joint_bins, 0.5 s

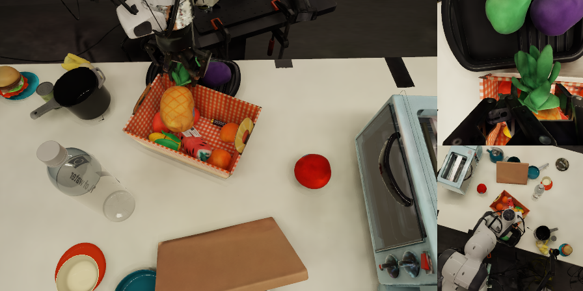R joints -23 10 -14 -144 8 154 -2, 372 -284 119, 1 0 -100, 66 75 0, 51. Camera 806 -366 631, -42 16 -89, 38 92 -2

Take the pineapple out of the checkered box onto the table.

132 76 134 129 100 77 144 34
